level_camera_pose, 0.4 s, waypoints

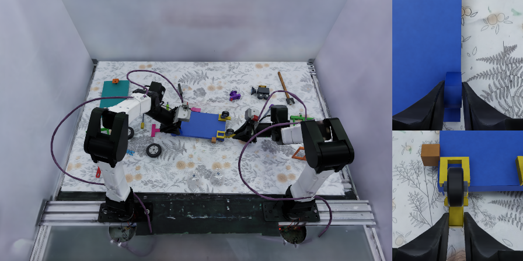R 156 888 497, -95 26 16, 16 -2 99, 13. L -80 883 516, 71 70 -9, -13 1 -99, 14. Camera 937, -1 86 50, 100 1 0
R539722374405526516516498599013 L480721379571570491487501401014

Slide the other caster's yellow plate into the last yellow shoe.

R538722374405526515515499599000 L481721378570571490485501401000
